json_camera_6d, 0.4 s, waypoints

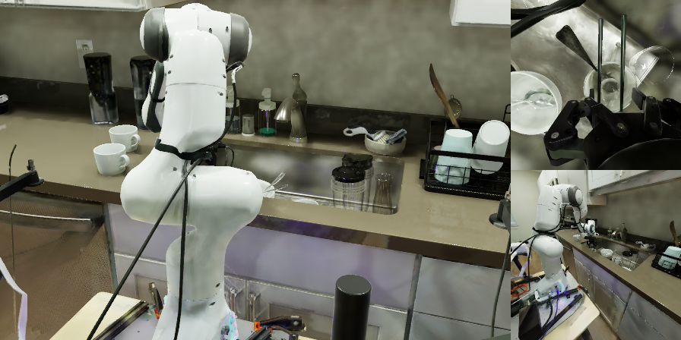R -200 57 1555, 1 93 37, -97 9 -21, 69. Camera 604, 0 -92 -40
{"arm": {"position": [-0.200, 0.057, 1.555], "rotation": [0.233, 0.358, -0.904, -0.973, 0.093, -0.213], "gripper": 0.069}}

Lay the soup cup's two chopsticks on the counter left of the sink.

{"arm": {"position": [-0.201, 0.084, 1.570], "rotation": [0.241, 0.386, -0.891, -0.971, 0.095, -0.221], "gripper": 0.068}}
